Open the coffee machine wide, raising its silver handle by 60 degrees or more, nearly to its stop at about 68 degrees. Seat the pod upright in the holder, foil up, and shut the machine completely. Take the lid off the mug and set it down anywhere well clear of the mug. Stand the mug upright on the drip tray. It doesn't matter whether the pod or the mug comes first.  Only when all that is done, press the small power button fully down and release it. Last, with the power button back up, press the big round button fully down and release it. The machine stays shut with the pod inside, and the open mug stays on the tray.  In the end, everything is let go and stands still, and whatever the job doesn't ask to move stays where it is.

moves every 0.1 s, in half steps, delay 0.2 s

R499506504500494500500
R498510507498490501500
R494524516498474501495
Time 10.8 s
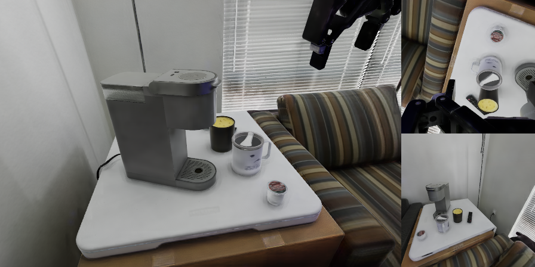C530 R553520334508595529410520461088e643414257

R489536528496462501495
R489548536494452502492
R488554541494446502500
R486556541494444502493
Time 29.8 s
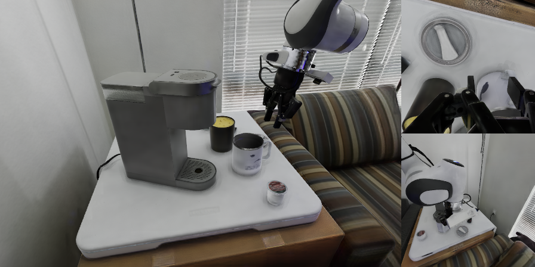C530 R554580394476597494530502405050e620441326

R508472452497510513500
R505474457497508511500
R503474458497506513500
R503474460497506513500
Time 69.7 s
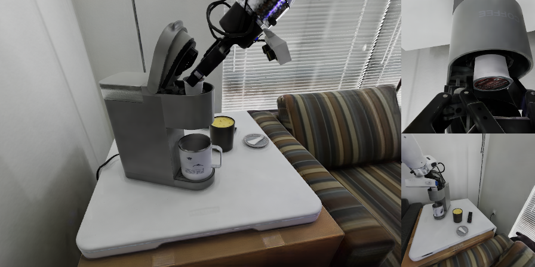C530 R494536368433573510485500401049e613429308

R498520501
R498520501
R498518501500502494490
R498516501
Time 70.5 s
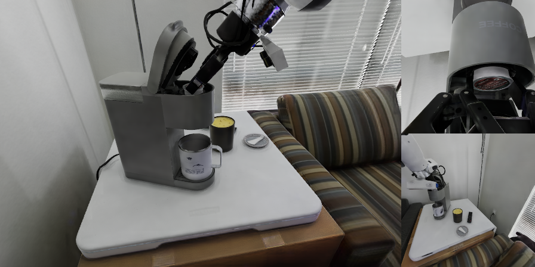C530 R494539368434575510485499401049e611431309

R501504502
hold
hold
hold
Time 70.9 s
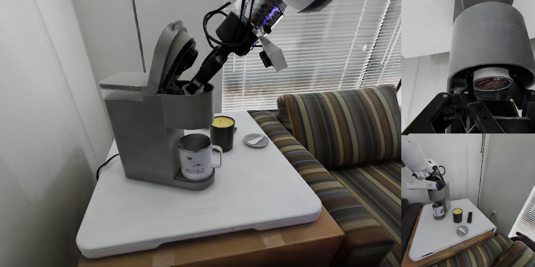C530 R493540368435575510484500401049e611431308

hold
hold
hold
R502498499500500500514
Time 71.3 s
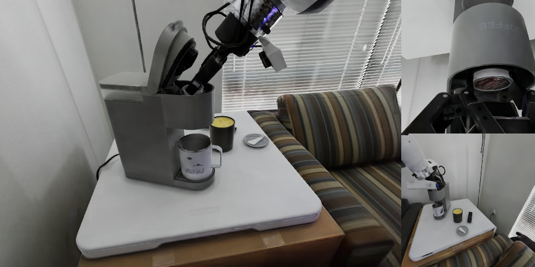C530 R493540368436576511484500401049e610431308

R502498499500500500511
R502498499500500500511
R502498499500500500505
hold
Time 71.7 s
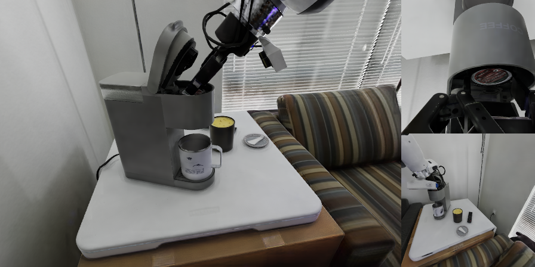C530 R494540368436576511484500401060e610431308

hold
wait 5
R505494496
R511488495
R525472493
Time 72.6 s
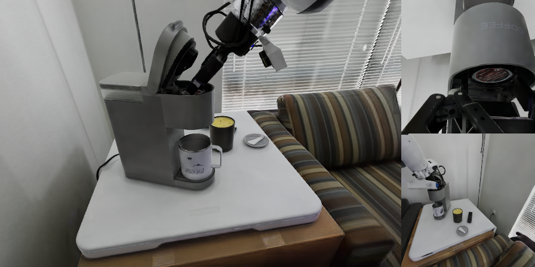C530 R494540368436576511484500401060e610430308

R539460491
R555446487
R563438481
R563424474494504493489
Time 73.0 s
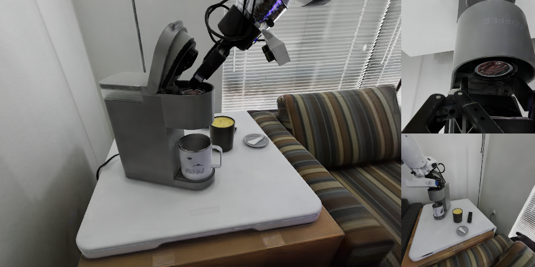C530 R496535369436575513483502401060e613428304

R560412471492510488489
R542398470489510476475
R523392471489508468483
R500402479489500466472
